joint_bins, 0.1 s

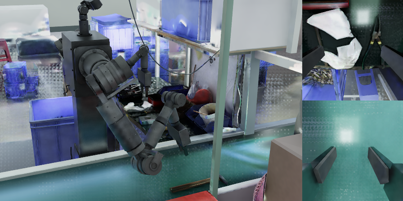R joints 118 -75 -104 -113 19 118 21, 384 -298 54, 31 -1 -95, 0 -100 2, 44. L joints -116 -87 106 -110 -13 134 -21, 455 418 113, 0 1 -100, -4 -100 -1, 80. Camera -334 -1657 871, 35 87 -34, 93 -37 0

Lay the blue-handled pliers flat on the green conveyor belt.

132 116 119 135 119 130 134 140 128 128 128 128 128 128 128 255
